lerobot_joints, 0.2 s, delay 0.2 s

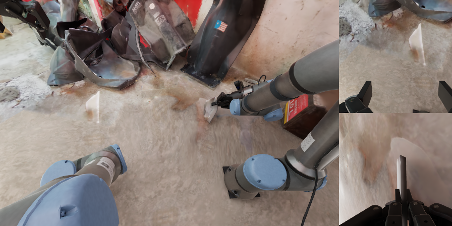R joints -93 -108 -140 -10 139 16, 411 -298 51, 16 75 -65, -17 -62 -76, 7. L joints -67 -60 -90 -99 99 21, 324 388 513, 25 27 -93, 10 -96 -25, 87. Camera -110 6 749, 56 -5 -83, -4 -100 3
{"right_j1.pos": -92.6, "right_j2.pos": -108.3, "right_j3.pos": -140.0, "right_j4.pos": -10.3, "right_j5.pos": 139.1, "right_j6.pos": 15.8, "right_grip.pos": 8, "left_j1.pos": -66.5, "left_j2.pos": -60.1, "left_j3.pos": -90.2, "left_j4.pos": -99.4, "left_j5.pos": 98.6, "left_j6.pos": 20.6, "left_grip.pos": 99}

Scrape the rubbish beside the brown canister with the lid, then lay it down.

{"right_j1.pos": -92.6, "right_j2.pos": -109.5, "right_j3.pos": -140.1, "right_j4.pos": -9.1, "right_j5.pos": 139.1, "right_j6.pos": 15.8, "right_grip.pos": 30, "left_j1.pos": -66.5, "left_j2.pos": -60.1, "left_j3.pos": -90.2, "left_j4.pos": -99.4, "left_j5.pos": 98.6, "left_j6.pos": 20.6, "left_grip.pos": 100}
